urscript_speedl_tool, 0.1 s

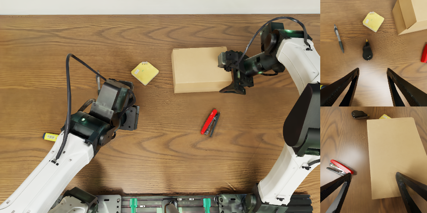R 214 676 339, -64 77 2, 2 -1 100, 90. L -102 653 213, 15 87 46, 98 -7 -19, 59. Camera 789, 0 94 33, 100 0 0

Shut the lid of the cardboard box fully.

speedl(in_tool([0.000, 0.000, 0.000, 0.03, 0.01, 0.00]), a=5) # right
rq_move(0) # right
speedl(in_tool([-0.034, -0.114, 0.001, 0.36, 0.00, -0.61]), a=5) # left
rq_move(87) # left
